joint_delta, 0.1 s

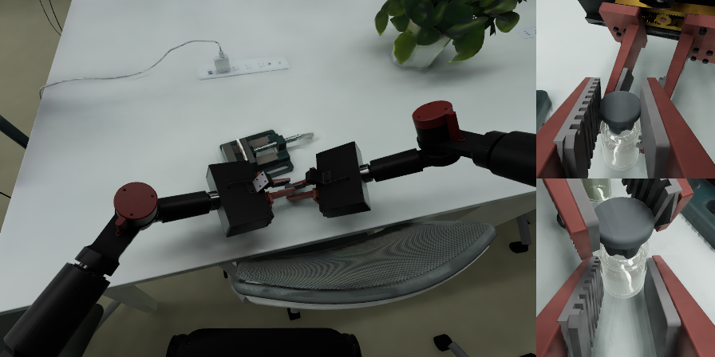R joints -23 101 -65 -16 36 -53 69, 519 -57 17, 4 81 -58, 100 -5 0, 19. L joints -105 -108 108 -68 -54 47 74, 517 -39 47, 36 -88 -31, -93 -38 0, 18. Camera 249 14 533, 51 -2 -86, 0 -100 2

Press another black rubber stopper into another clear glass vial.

R500500500500500500500495 L498500501500505501495487
